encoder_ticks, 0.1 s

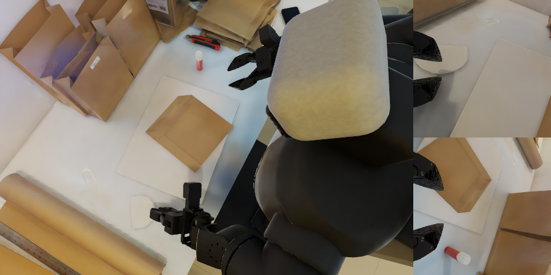R joints 56 -51 -22 -147 -40 33 6, 308 -218 168, 63 45 -64, 58 -82 0, 55. L joints 41 22 -15 -131 -52 48 -17, 286 281 28, 68 12 -73, -59 -50 -64, 24. Camera 137 197 949, 15 -24 -96, -84 -54 0
2680,1472,1794,377,1588,2422,2115,55,2520,2299,1876,553,1453,2593,1855,24

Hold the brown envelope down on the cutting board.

2680,1472,1794,377,1588,2422,2115,55,2536,2316,1864,497,1444,2634,1803,45
